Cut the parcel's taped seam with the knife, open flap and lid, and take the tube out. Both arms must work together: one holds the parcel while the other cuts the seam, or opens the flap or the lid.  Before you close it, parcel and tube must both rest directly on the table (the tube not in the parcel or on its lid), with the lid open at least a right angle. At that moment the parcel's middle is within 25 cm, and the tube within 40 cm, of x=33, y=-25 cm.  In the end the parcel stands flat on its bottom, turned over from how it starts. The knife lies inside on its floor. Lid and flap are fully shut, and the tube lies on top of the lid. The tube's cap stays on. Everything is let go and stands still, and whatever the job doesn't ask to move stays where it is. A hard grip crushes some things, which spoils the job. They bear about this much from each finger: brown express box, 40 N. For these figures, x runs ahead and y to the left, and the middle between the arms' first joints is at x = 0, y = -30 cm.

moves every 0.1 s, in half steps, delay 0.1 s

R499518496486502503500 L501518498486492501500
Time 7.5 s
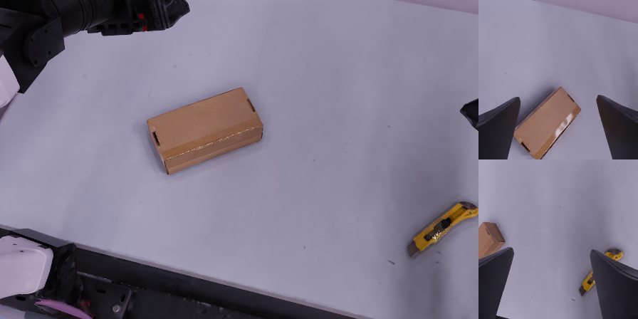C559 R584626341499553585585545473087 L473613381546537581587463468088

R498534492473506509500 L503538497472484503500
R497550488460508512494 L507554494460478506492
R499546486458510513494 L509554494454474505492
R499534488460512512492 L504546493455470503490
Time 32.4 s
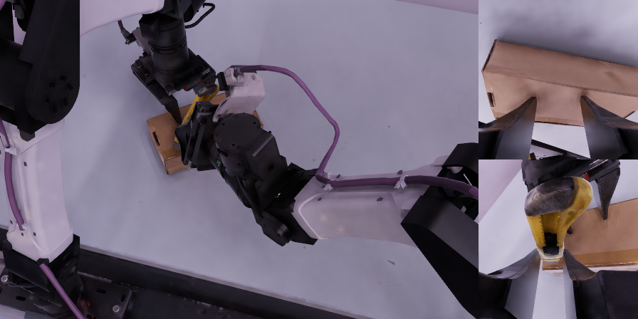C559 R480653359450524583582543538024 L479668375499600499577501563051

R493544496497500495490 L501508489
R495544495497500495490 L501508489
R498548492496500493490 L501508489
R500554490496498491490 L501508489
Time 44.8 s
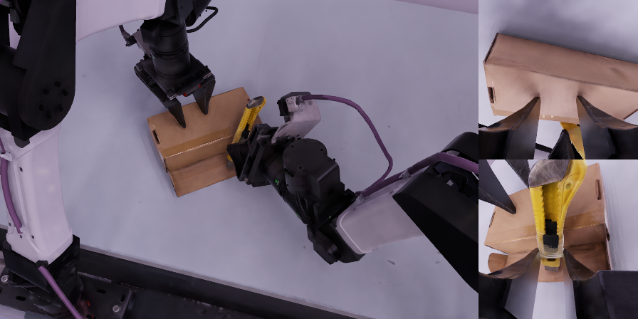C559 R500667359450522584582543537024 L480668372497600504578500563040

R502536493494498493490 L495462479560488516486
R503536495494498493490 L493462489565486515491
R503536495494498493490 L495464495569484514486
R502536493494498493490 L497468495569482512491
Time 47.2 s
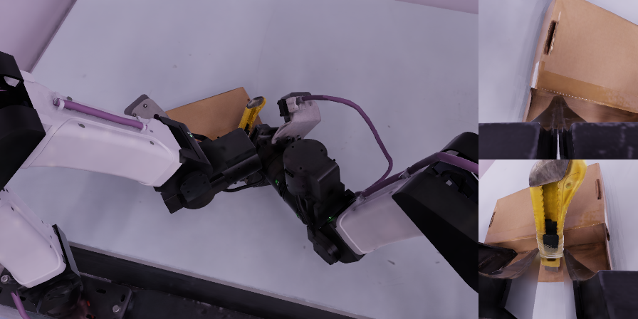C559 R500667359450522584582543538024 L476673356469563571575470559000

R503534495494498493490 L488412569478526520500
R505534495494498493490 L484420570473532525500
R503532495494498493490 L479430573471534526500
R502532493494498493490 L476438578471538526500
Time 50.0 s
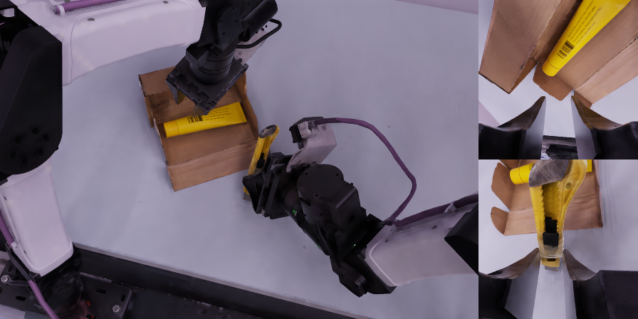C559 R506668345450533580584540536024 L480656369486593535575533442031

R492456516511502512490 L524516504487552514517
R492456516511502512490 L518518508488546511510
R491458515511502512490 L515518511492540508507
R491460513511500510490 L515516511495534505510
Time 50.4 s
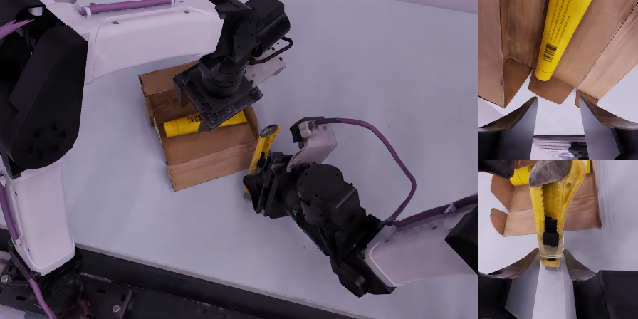C559 R507668345451532581585540535024 L482661367485594529557532424048

R491464513509500510490 L513512511497530503510
R492472510508500508490 L513512511497526503507
R492480508505500505490 L513512511498522500500
R493488506 L511512512498520500500
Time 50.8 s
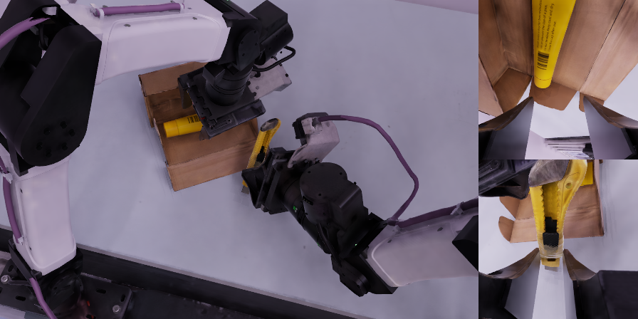C559 R506664346451528582584541536024 L482664367485595527546531417057

R495494503 L511512510498520500500
R497494505 L511506512500516500500
R497496503 L511502512502512500500
R497496503 L511496510501508498500
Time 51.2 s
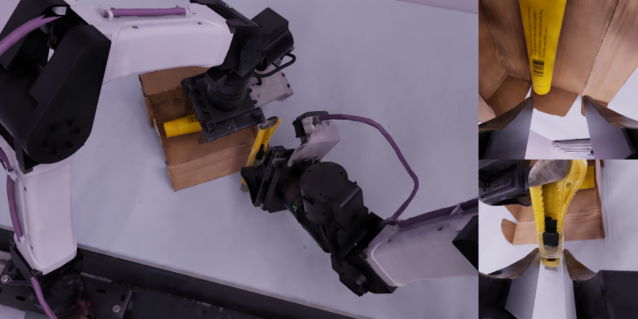C559 R506663347450527583583541537024 L482666367485595526540530413057

L511494510501506498500
L509494510503506497500
L509492510503506497500
R502504500 L509492510503504497500
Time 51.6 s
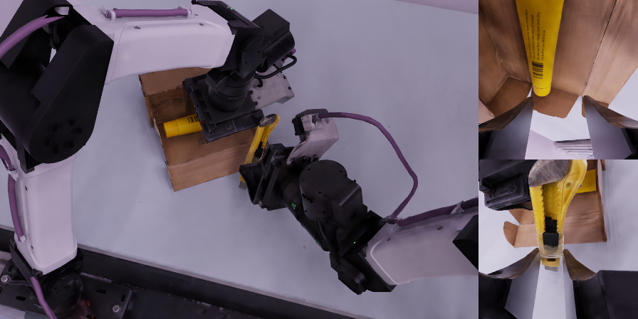C559 R505662347450526583583542537024 L483667367485596526538529412057

R502504500 L508492508
R502504500 L506492507
R502504500 L505492505
R502504500 L505492505
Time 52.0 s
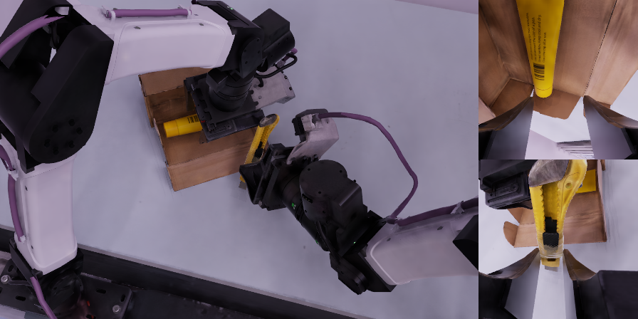C559 R505662347450526583583542537024 L483667368486595526536530412057

R502504500 L505494505
R501504498 L505494505
R501504498 L505494505
R501504498 L502496501
R502504500
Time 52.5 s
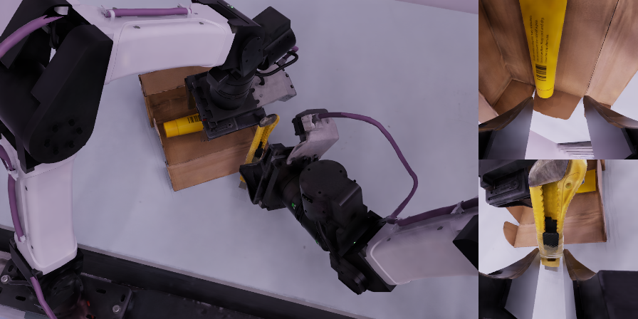C559 R505662347450526583583542537024 L484666368487595527537530412057

R502504500
R501504498
R501504498
R501504498
R502504500
R502504500
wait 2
R526504512 L498500509511502503472
R552506528 L496502517523504509472
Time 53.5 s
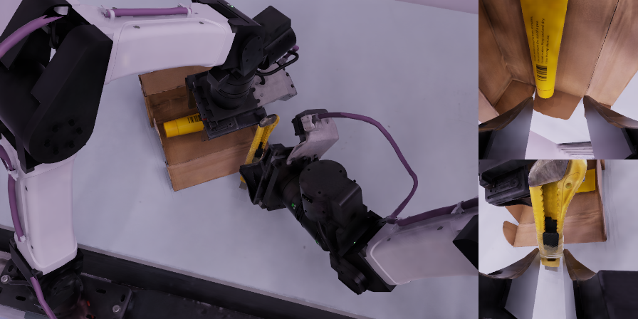C559 R505662347450526583583541537024 L484666369487595527537530412054

R566508533 L495504522528506512480
R550508520 L488504528539506517469
R516502498500492502490 L485500539548508519470
R490496486503488503490 L486494536541506515482
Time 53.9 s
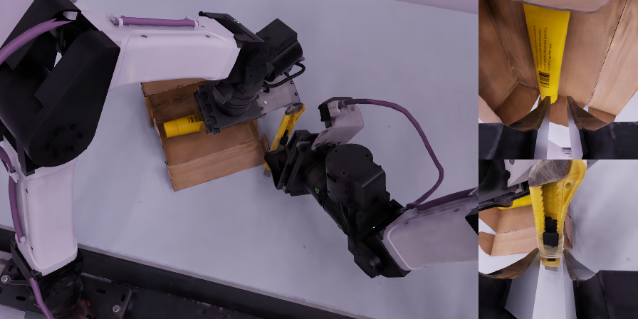C559 R516664354455528585586541532024 L484669370484591537532541414009

R486494485503488503490 L489488532529502509500
R488494486503490505490 L489496540520500505500
R491494488503492503490 L482512544513498503500
R493494489501494504490 L475522547509498504500
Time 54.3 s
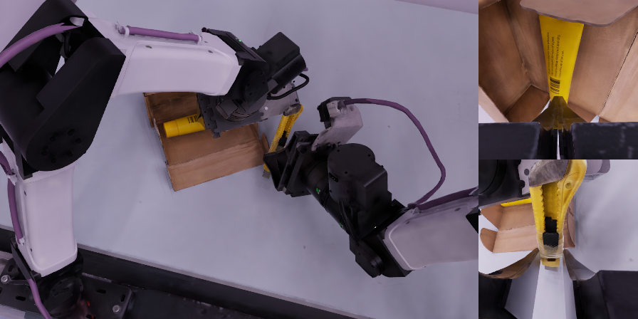C559 R515664353452528583584541535024 L485669373483586548528551419000

R494496493 L468532547508496506500
R497494497 L465540544504496507500
L468546537502498510500
L470544530500498510500
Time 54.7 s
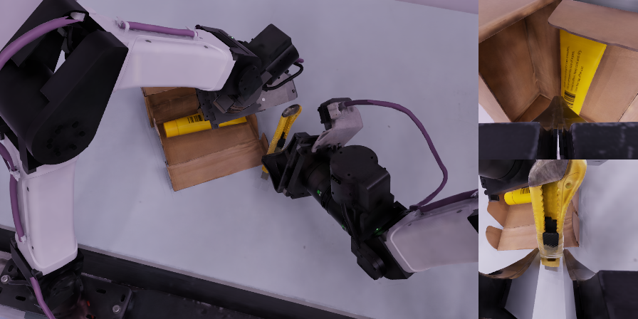C559 R514663352450527582583542537024 L484671379484584551529554421000

L473542525500498508500
L476534518500498508500
L476526512500498506500
L479522505500496506500
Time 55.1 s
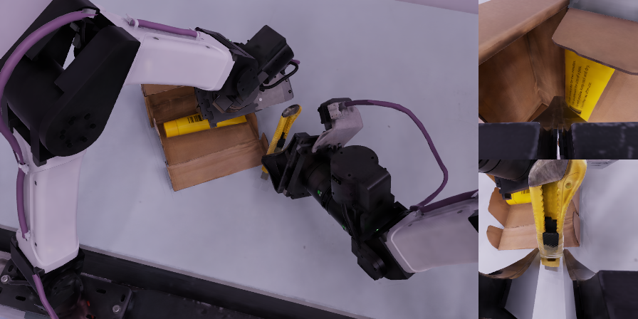C559 R514663352450526582583542537024 L483674382484584552528554421000

L478520503500496506500
L480522493491496504500
L484524483482496502500
L489524472475498500500
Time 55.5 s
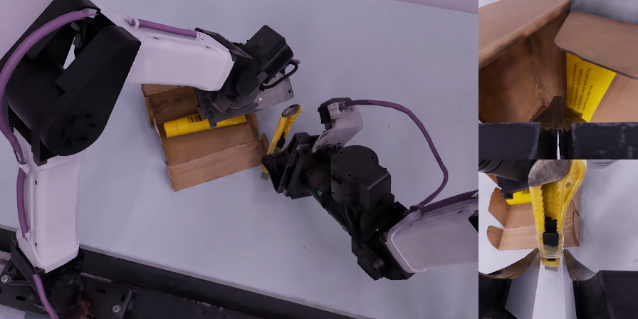C559 R514663352450526582583542537024 L483675383484584552528554421000

L495522462470498497500
L502514458472498495500
L505512453471496493500
L506512449471494493500
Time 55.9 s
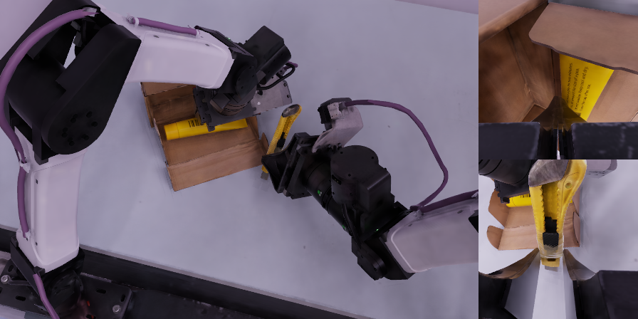C559 R514663352450526582583542537024 L482676379485588544527547416000

L509508446471494493500
L506504459476494494500
L505502470483496496500
L505502478489496497500
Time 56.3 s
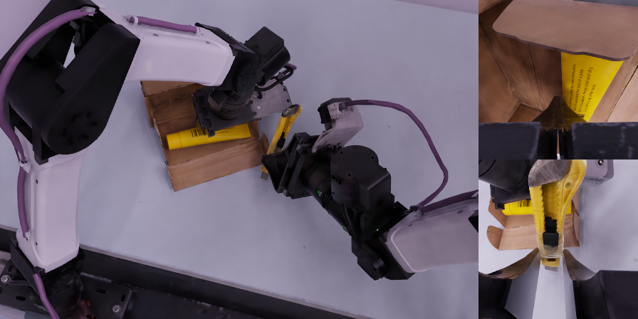C559 R514663352450526582583542537024 L483677375487593535529538412000

L502502483491496498500
L501482489493496498500
L500468492494496500500
L501460498
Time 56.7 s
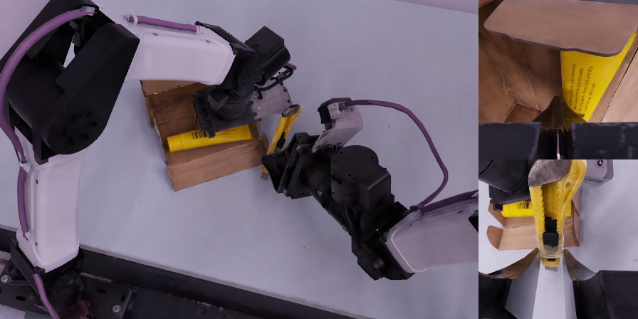C559 R514663352450526582583542537024 L483677373487594533530535411000

L499456496496498499540
L499458494497498497540
L498458492497498497540
L498462490495498497521
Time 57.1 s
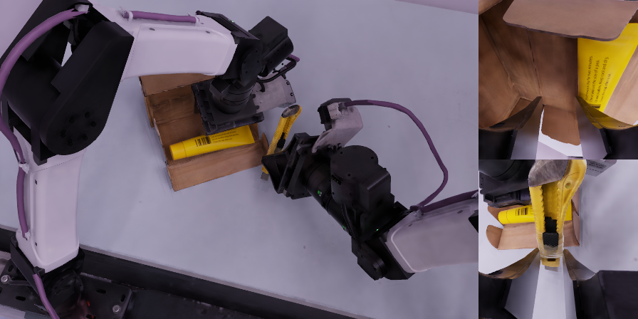C559 R514663352450527582583542537024 L484673373488594531530533411040

L499462494497496497516
L499462494497496497508
L496462493
L497462497
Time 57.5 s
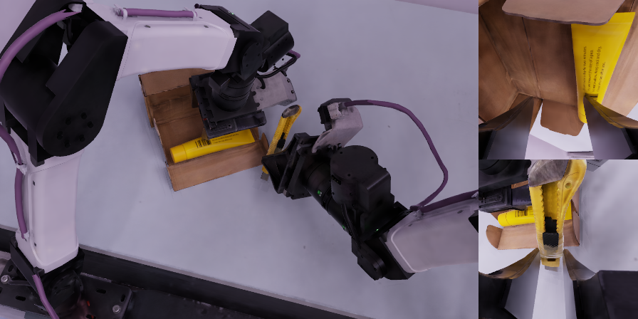C559 R514663352450527582583542537024 L484671372488595528530530410057

L498466499
L499472502
L499476502
L501478504
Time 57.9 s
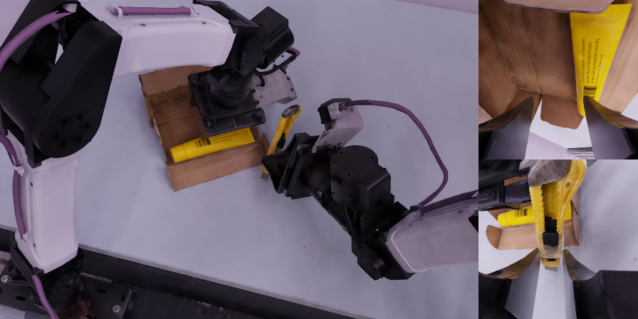C559 R514663352450527582583542537024 L484669371488596527530529409057

L501478504
L501480504
L500486502
L500494502
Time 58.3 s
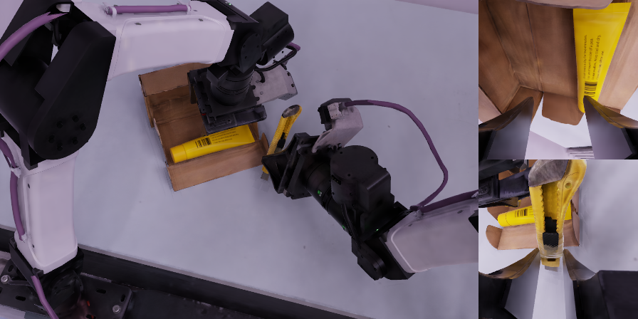C559 R514663352450527582583542537024 L484666372489595528531530410057

hold
L498504500
L500504500
L500504500
L500504500
L498504500
L498504500
L500504500
L500504500
L500504500
L500504500
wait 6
L499512488486498495500
L500522473477494491500
L501528461466490488496
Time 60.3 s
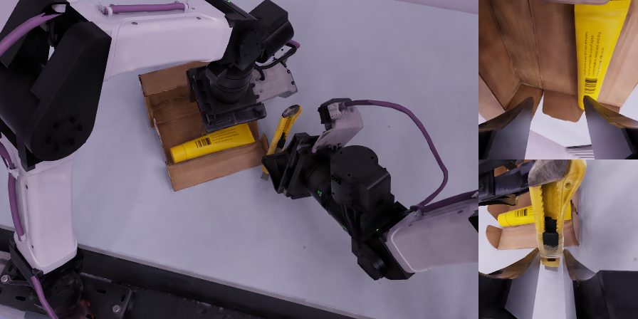C559 R514663352450527582583542537024 L484666371490596527532529410057

L499530453459488485500
L497536455464488486491
L501540461468490487493
L501548471477494491488
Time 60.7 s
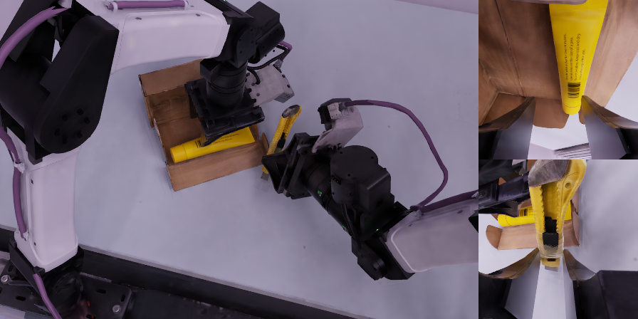C559 R514663352450527582583542537024 L484670367494599513538514408051

L499560478484496494492
L493558481489498497494
L495550487491498498500
L498530492
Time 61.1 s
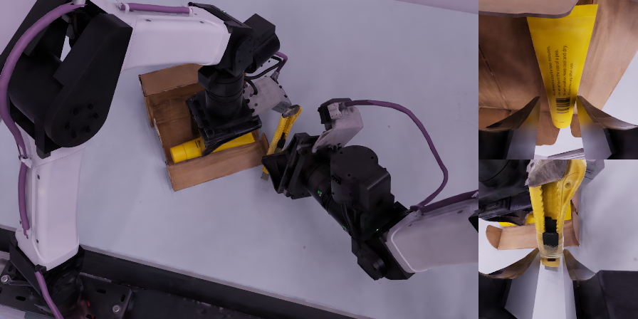C559 R514663352450527582583542537024 L484677364496600506539507408041

L499518494
L496512493
L496512493
L494512491496498499480
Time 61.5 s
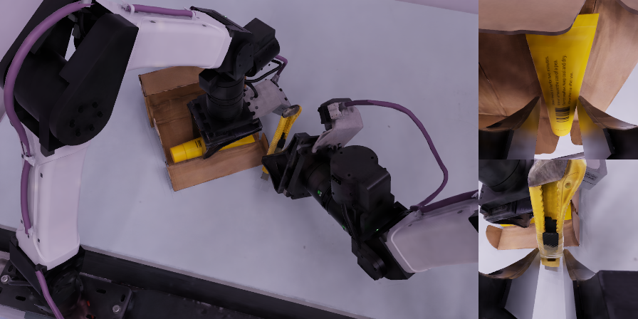C559 R514663352450527582583542537024 L484679364496600505539506408041

L494512491496498499480
L494510493496498499485
L494510491496498501493
L494508491496498501494
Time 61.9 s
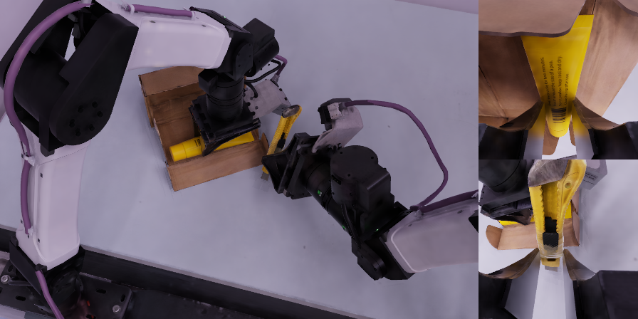C559 R514663352450527582583542537024 L485679364497600505540506408027

L494508491498498500494
L494508491498498500504
L491478496496494501500
L490450500496490501500
L490438502496490501500
L494412508498488500500
L499394511501488498500
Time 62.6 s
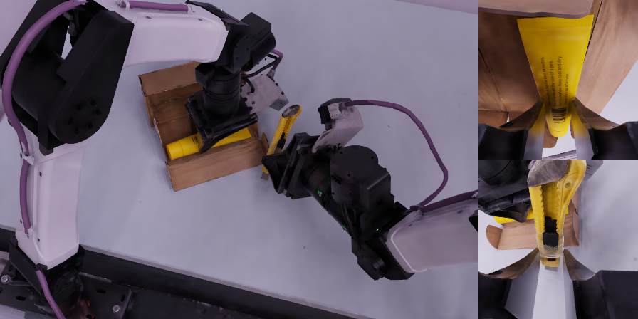C559 R514663352450527582583542537024 L483676365497600503543504410027

L497398505501490498500
L483394496500484498500
L468392487500480498500
L446412472500474498500
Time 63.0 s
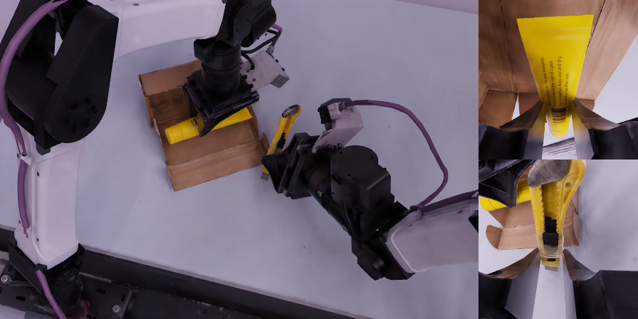C559 R514663352450527582583542537024 L483666367497600503548504413027

L430432460501468498500
L421456447500466498500
R485502508 L413474439498466499500
R471502515 L416484445498466499500
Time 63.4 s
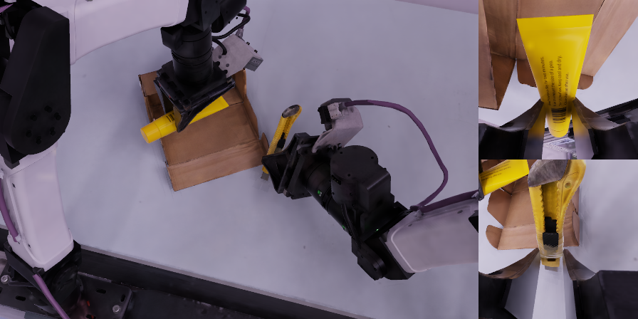C559 R514663352450527582583542537024 L473659363497600502561504421027

R460502522 L422488451499468496500
R450504531 L425490465503466495500
R450514533 L423494474505466495500
R456522531 L425498480505468495500
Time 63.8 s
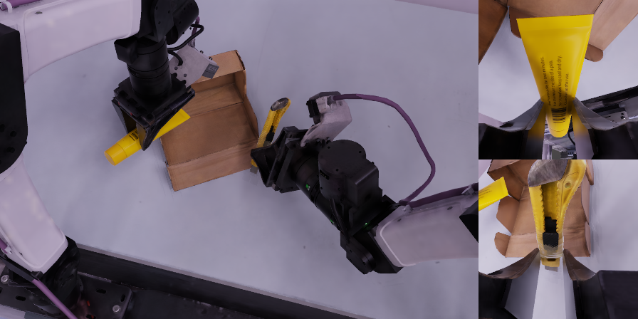C559 R509661354449524582582542539024 L459660355496600498575501434027

R462524528 L422502486505468495500
R465526525 L422506493505470497500
R466526523 L423508496505470497500
R474538519 L426520500505474497500
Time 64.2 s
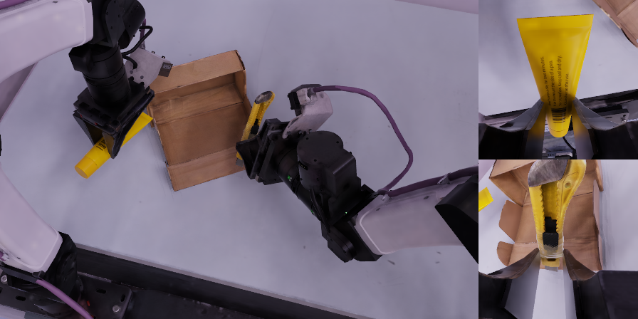C559 R503662358449525582582542538024 L446662352498600497587500450027

R483546513 L428528501505478497500
R492550510 L449540500505488497500
R494544510 L468548504506498499500
R490522511 L487556507508506498500
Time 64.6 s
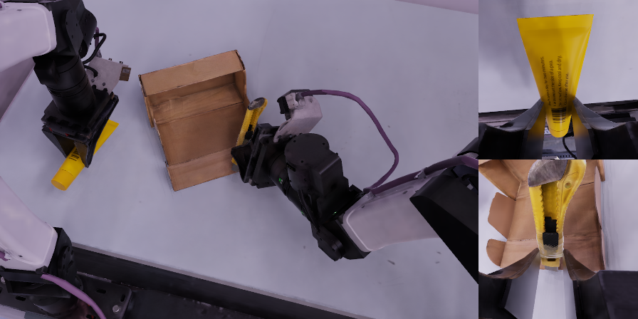C559 R502668358450528582583541537024 L435668351499600496594500466027

R492516510 L494564510506508499500
R494516508 L499552511506508499500
R494516508 L499538513506506499500
R493518506 L500516516508506498500
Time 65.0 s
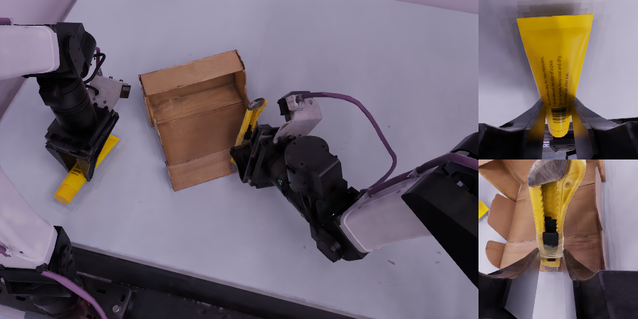C559 R501668359450526582583542537024 L434678350499600496594499465027

R493516506 L501504514506506499500
R495516505 L500500506502506500526
R498516500 L500498502500504500526
R501516498 L500498500500504500520
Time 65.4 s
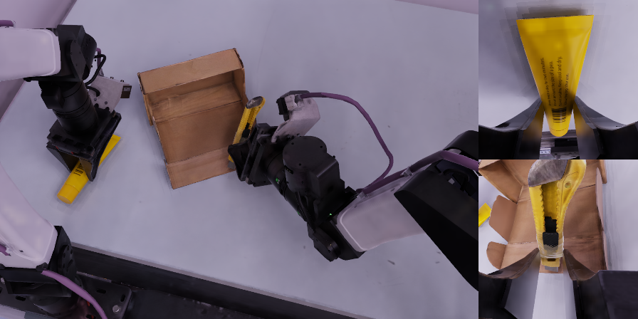C559 R500668360450524583582543538024 L434679351500600499593500464041

R503516497
R503516497
R503516495
R505516495
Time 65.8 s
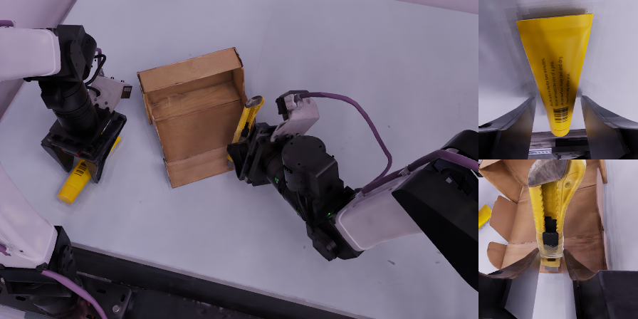C559 R500668360450524583582543538024 L433679351500600499593500463052

R505516495 L500480500
R505514495 L500464500
R505514495 L500452502
R505514495 L501452506
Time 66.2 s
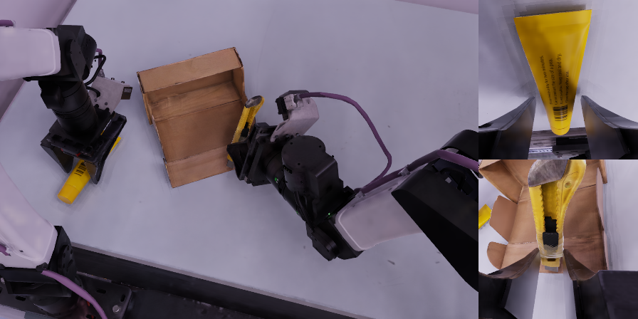C559 R500668360450524583582543538024 L433678351499600497593500463052

R505514495 L502452508
R505514495 L501456504
R505514495 L500458500
R505514495 L500460502
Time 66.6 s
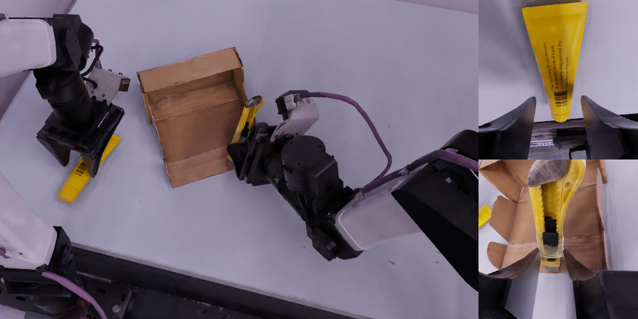C559 R500668360450524583582543538024 L433674352499600498593500463052

R505514495 L500460502
R505514495 L501462504
R505512495 L501462504
R503512495 L501466504
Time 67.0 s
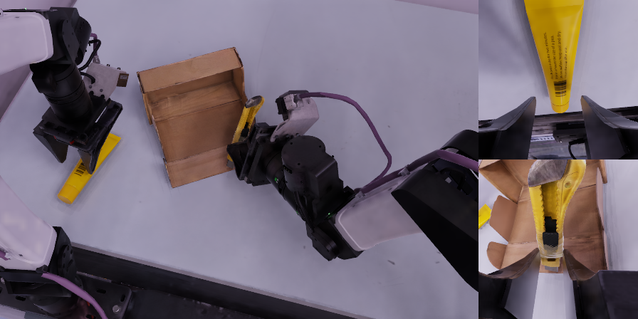C559 R500668360450524583582543538024 L433670351499600498593500463052

R503512495 L501472504
R503512495 L501476504
R503512495 L501480504
R503512495 L501480506
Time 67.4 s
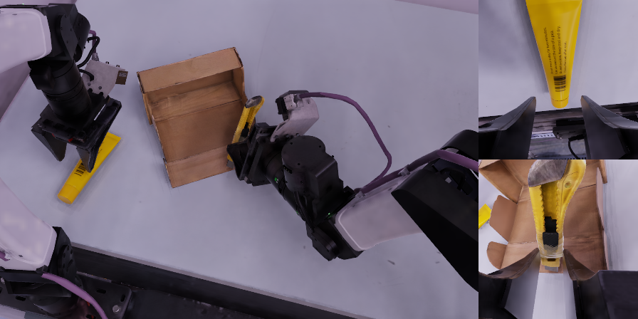C559 R500668360450524583582543538024 L433669351499600497593499463052

R503510497 L502480508
R503510497 L502482508
R503510497 L501488504
R503510497
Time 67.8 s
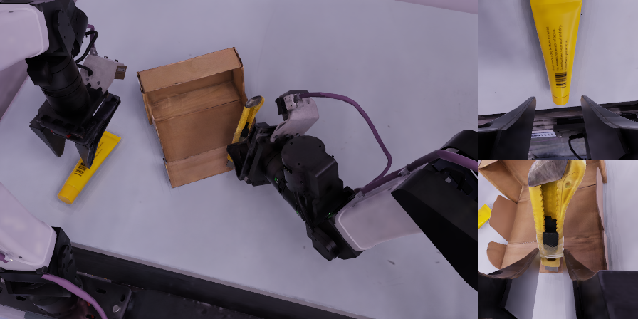C559 R500668360450524583582543538024 L433667352500600499593500463052

R503510497
R503510497
R503510497
R503510497
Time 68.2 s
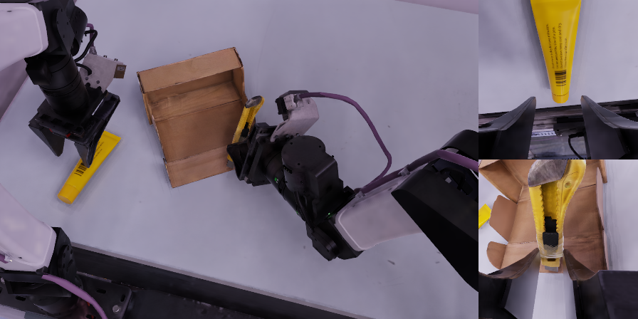C559 R500668360450524583582543538024 L433666352500600499593500463052

R503494495500500498490 L528494512511502503490
R503478495 L553486524523502509490
R505472495502500500490 L563482530527502510493
R509470504504500501490 L569480538534498512490
